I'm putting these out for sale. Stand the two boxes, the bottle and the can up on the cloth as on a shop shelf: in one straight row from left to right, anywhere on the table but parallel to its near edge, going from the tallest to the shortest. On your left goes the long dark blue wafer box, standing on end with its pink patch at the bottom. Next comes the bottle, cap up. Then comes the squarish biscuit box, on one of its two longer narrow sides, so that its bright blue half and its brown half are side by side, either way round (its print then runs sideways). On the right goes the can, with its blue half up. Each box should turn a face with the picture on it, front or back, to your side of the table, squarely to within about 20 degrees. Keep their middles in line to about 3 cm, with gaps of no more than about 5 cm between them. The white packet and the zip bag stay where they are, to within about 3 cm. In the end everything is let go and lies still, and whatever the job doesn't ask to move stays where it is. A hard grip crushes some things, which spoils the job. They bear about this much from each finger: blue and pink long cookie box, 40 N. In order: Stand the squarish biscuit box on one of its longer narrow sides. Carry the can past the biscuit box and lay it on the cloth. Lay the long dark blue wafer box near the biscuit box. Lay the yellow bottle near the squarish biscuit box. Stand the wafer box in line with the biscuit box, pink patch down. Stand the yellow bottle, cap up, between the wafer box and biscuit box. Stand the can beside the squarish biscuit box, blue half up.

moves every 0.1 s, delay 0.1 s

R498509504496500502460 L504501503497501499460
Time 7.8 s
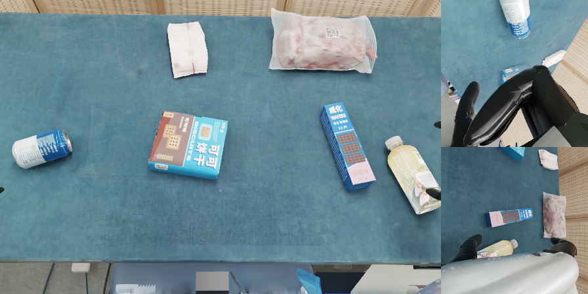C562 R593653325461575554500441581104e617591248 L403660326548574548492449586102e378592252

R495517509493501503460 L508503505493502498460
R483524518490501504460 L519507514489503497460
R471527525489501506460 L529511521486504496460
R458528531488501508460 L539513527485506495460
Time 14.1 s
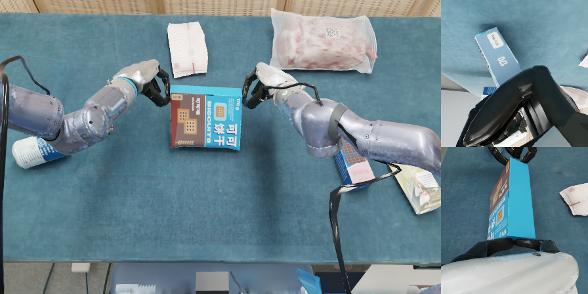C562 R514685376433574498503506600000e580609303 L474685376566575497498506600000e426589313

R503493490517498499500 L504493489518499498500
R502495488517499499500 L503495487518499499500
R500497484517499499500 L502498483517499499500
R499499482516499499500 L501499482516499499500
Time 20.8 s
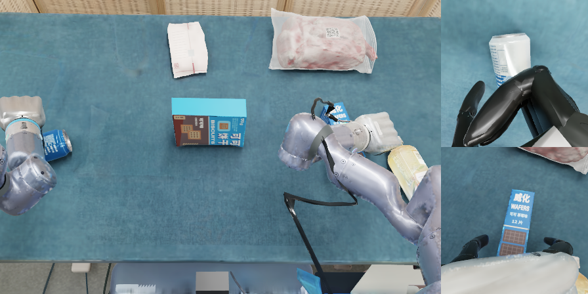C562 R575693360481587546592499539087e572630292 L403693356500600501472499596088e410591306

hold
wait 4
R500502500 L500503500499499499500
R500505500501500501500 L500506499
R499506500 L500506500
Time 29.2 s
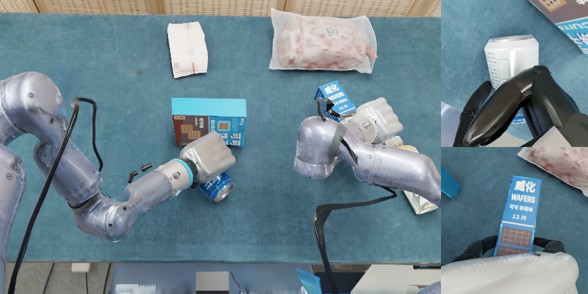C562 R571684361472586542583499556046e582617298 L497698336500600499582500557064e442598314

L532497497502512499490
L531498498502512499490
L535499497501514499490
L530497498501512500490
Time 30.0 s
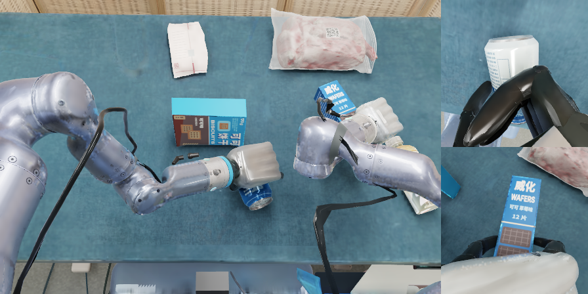C562 R571683361472586542583499556046e582617298 L519699333500600499596500526064e451597313

L512498501501505499490
L509499502501504499490
L510500502501503499490
L510500502501503499490
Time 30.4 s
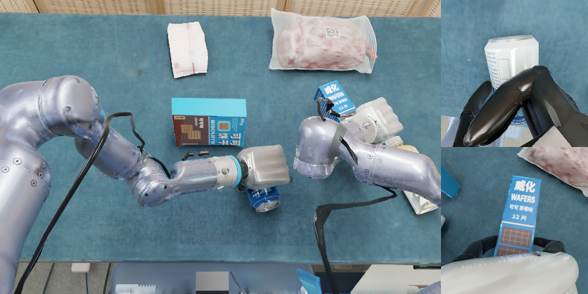C562 R571683361472586542583499556046e582617298 L524700332500600499598500519064e453598313

L510499501501504499490
L509499502501504499490
L509500502501503499490
L508500502
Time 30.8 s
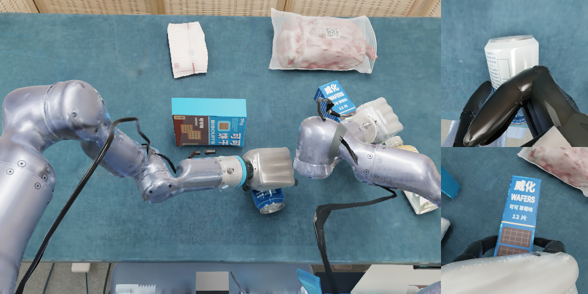C562 R571683361472586542583499556045e582617298 L526701332500600499599500514064e454600312

L505498502
L504497502
L503496502
L503496502
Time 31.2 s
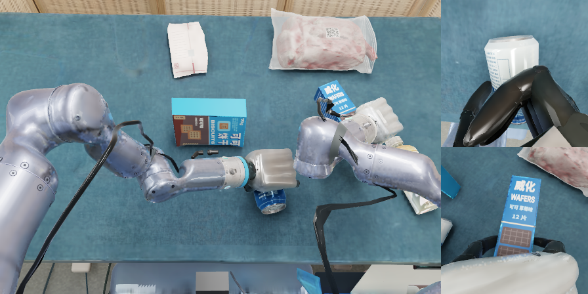C562 R571683361472586542583499556045e582617298 L527702332500600500599500513064e454600312

L503496502
L503496503
L502497503
L501498502
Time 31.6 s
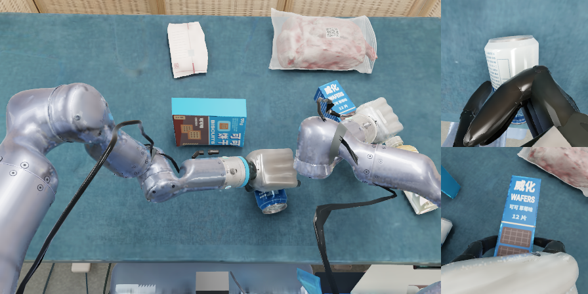C562 R571683361472586542583499556045e582617298 L528701332501600500599499513064e454600312

hold
hold
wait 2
L500503500
L500506500
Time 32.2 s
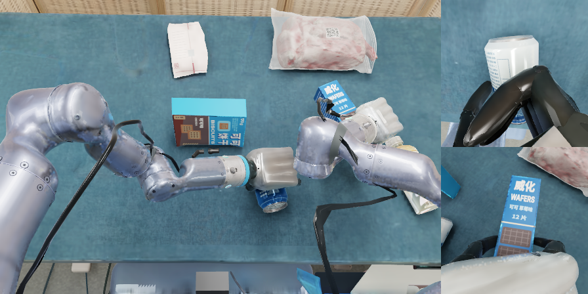C562 R571683361472586542583499556045e582617298 L528701332501600500599499513064e455600312

L500505500
L499506499
L498508499
L497507499
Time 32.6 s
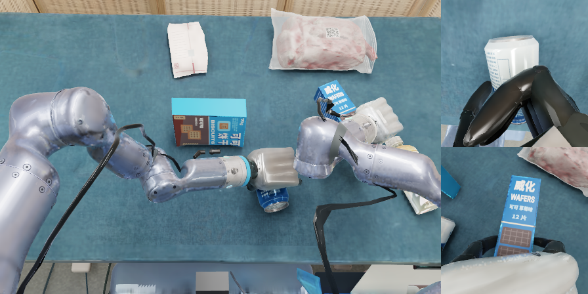C562 R571683361472586542583499556045e582617298 L529702333502600501599498513064e455602312

L497507499
L498508500
L498508498
L496507497
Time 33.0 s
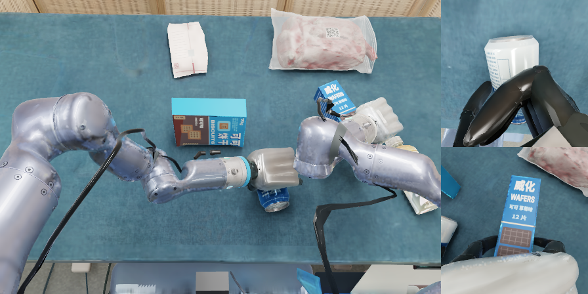C562 R571683361472586542583499556045e582617298 L529703333503600501599497514064e455604311

L500500500500500500490
hold
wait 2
L499501499500500500537
L499501499500500500537
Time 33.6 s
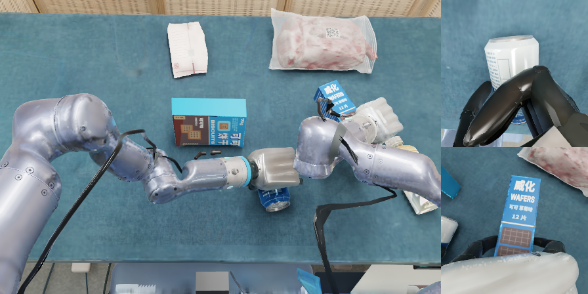C562 R571683361472586542583499556045e582617298 L530703334503600501599497514065e455604311

L499501499500500500524
L499502499500500501506
hold
hold
